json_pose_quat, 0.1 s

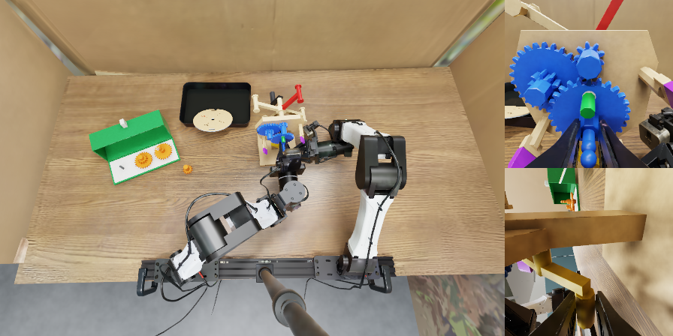R 368 -95 64, -7 97 -23, 1 -23 -97, 14. L 357 -58 161, 100 7 1, 7 -100 -1, 16. Camera 33 34 893, 33 1 -94, -1 -100 -1
{"right": {"position": [0.368, -0.095, 0.064], "rotation": [0.621, -0.783, -0.027, 0.022], "gripper": 0.014}, "left": {"position": [0.357, -0.058, 0.161], "rotation": [0.028, -0.704, -0.024, -0.709], "gripper": 0.016}}

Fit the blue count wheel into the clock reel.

{"right": {"rotation": [0.622, -0.782, -0.026, 0.022], "gripper": 0.000}, "left": {"position": [0.365, -0.057, 0.160], "gripper": 0.001}}
